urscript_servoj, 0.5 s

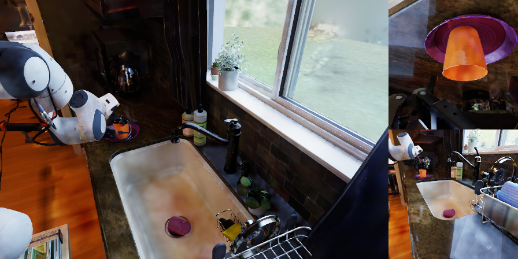R joints 62 26 -5 -125 -11 197 9, 361 624 122, 35 61 -71, -87 49 0, 89. Camera 286 -447 726, 35 77 -54, 91 -41 0
servoj([1.0770, 0.4542, -0.0802, -2.1868, -0.2001, 3.4419, 0.1526])
rq_move(0)

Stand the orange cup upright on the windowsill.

servoj([1.0653, 0.5969, -0.0715, -2.0703, -0.1953, 3.4682, 0.1498])
